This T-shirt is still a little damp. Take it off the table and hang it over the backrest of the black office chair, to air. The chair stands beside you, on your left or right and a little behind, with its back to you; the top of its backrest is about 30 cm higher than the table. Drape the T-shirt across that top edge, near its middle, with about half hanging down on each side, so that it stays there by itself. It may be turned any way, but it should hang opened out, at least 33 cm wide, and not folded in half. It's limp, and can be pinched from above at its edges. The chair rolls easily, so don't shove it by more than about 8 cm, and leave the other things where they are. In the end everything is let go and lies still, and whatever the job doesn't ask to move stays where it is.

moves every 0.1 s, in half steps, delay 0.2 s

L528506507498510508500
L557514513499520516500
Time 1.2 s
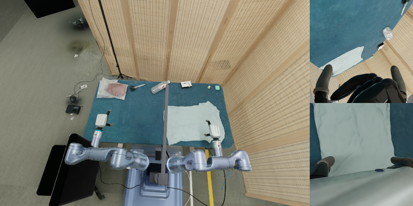C563 R610790339465582545509455589100e626718266 L412780356571556542489449585098e389713280

L557510513499520512500
L557512513497520512493
L565516515497524518493
L557510511499520514500
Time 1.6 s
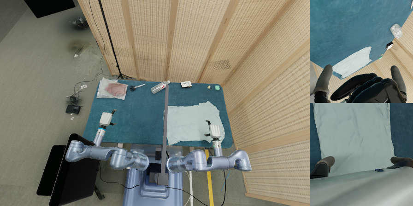C563 R610790339465582545509455589100e626718266 L421782358570563534504450586098e389712283

L555510511497520514500
L563516515497524518500
L555510513499520514500
L555512511497520514494
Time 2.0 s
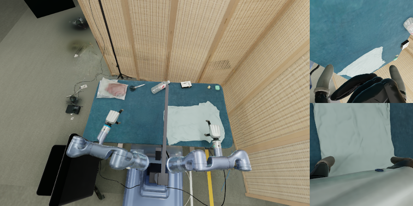C563 R610790339465582545509455589100e626718266 L434785362565573521526453585094e391710290

L563514515497522518494
L555510513499520514500
L555510513497520512500
L563514517497522518500
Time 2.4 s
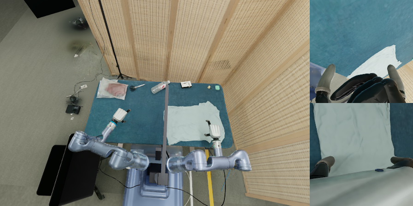C563 R610790339465582545509455589100e626718266 L445787364559580511542458581088e393709297

L555510513499518514500
L555510511499522514493
L563516513497526520493
L545508510499518516500
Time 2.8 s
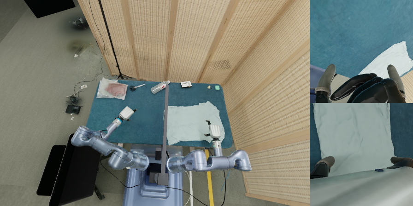C563 R610790339465582545509455589100e626718266 L456790367550586502557465574084e397706304

L546508508497518514500
L558516509497526520500
L544508508499520514500
L542508506499520514493
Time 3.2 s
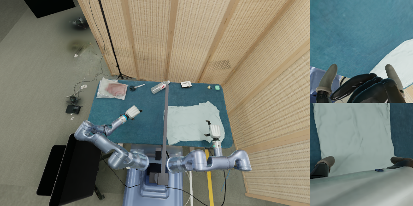C563 R610790339465582545509455589100e626718266 L465793368540591494570474566082e402704310

L554518505497526522493
L570518503503526518500
L574518501505522512500
L568522497502518510500
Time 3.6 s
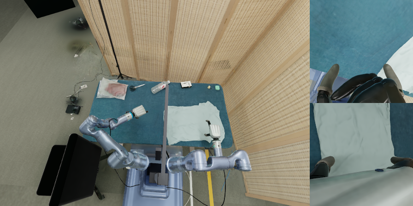C563 R610790339465582545509455589100e626718266 L476795370526596488583484553075e408702317

L568520495504518508500
L570522491506518506500
L572524489506518508500
L546516490502512504500
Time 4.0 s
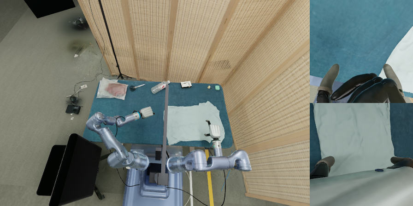C563 R610790339465582545509455589100e626718266 L491800369517598490591488539075e416706324

L545516486502512504500
L555522485506516508500
L571524477506520508500
L545516486504514504500
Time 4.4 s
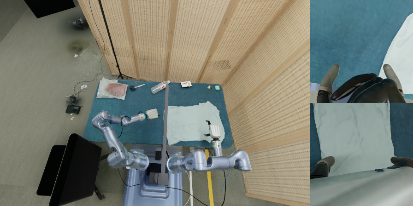C563 R610790339465582545509455589100e626718266 L502804367511599492595492529075e422710328

L545518484502514504500
L555524483508522510500
L559522477508522510500
L555524477506520508500
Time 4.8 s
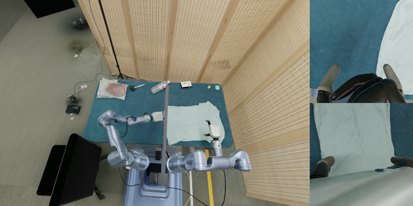C563 R610790339465582545509455589100e626718266 L511807365507600495598494519075e429713332

L557530479506520508500
L553536480504514506500
L543536482
L533530486
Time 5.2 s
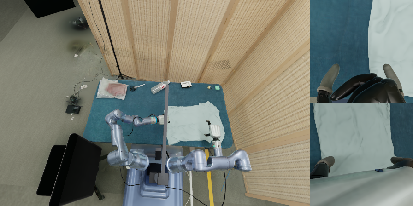C563 R610790339465582545509455589100e626718266 L523813361500600501600500503075e439718334

L520516491
L514516493
L514518497
L514518493
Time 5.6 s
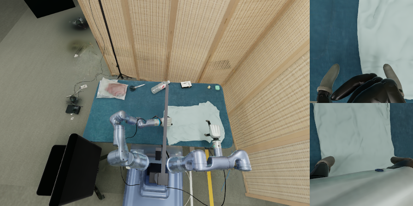C563 R610790339465582545509455589100e626718266 L528817359500600500600500504075e444722335

L512514495
L510514498
L510512498
L510512496
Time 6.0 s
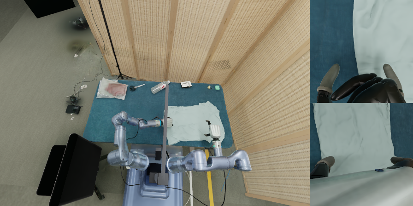C563 R610790339465582545509455589100e626718266 L530821358500600500600500503075e446725335

L510512498
L506508498
L502504498
hold
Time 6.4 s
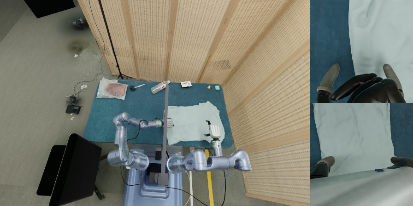C563 R610790339465582545509455589100e626718266 L532823358500600500600500503075e448727334

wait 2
L498504502
L496510502500498500500
L498514500
L500516498
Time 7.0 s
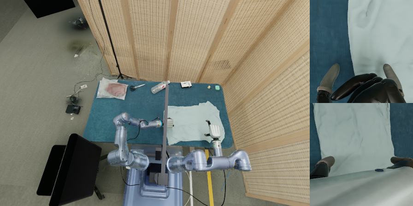C563 R610790339465582545509455589100e626718266 L531823358500600500600500504075e448728334

L500516500
L498516500
L498516498
L500516498
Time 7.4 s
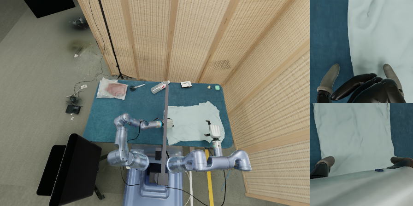C563 R610790339465582545509455589100e626718266 L531826358500600500600500504075e449731333

L500516498
L500514500
L500514500
L500516500
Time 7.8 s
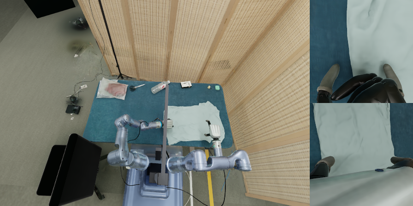C563 R610790339465582545509455589100e626718266 L531829358500600500600500504075e449733333

L500516498
L498518496
L500500500
L500500500500500500500
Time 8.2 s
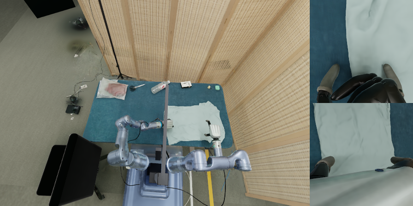C563 R610790339465582545509455589100e626718266 L532831359501600501600499504075e450735332

hold
L498504498
L498504498
L498504498
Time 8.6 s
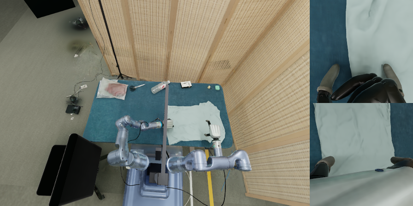C563 R610790339465582545509455589100e626718266 L532831359502600501600498504075e451735332

L498504498500500500460
L498504498500500500460
L496502500500500502460
L502498502500500500471
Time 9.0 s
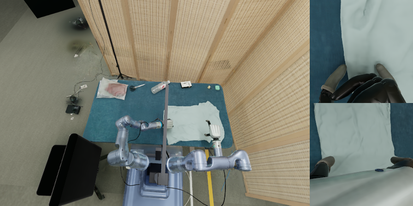C563 R610790339465582545509455589100e626718266 L532831359502600501600498504040e450736332

L504496502500500498492
L504496502
hold
hold
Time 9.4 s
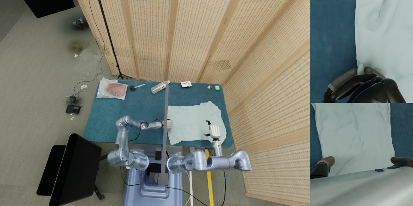C563 R610790339465582545509455589100e626718266 L532832359501600501600499504009e450736332

hold
L500502500
L500506500
L500508500
L500500500
L500500500
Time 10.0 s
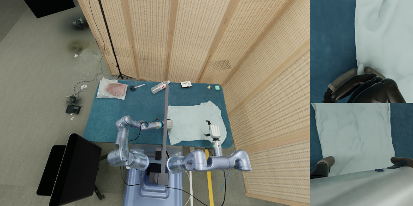C563 R610790339465582545509455589100e626718266 L532832359502600501600498504008e451736332

hold
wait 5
L500476500
L502452500
L506432504
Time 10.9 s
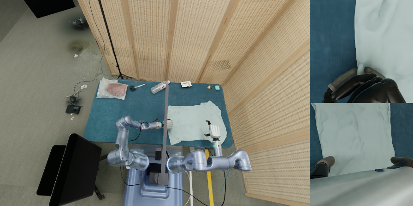C563 R610790339465582545509455589100e626718266 L532831358501600501600499504008e450734332

L504426504
L504418504500496502496
L504414506
L506412504
